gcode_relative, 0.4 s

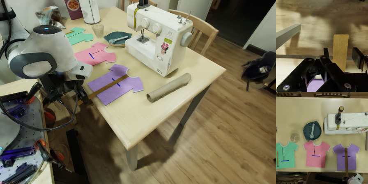R 317 33 17, 0 -1 -100, -18 98 0, 46. Camera 351 -428 552, 32 53 -78, 86 -50 1

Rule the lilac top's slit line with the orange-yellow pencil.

G91 G1 X1.4 Y12.5 Z34.9 A0.5 B-1.1 C7.8 S44.3
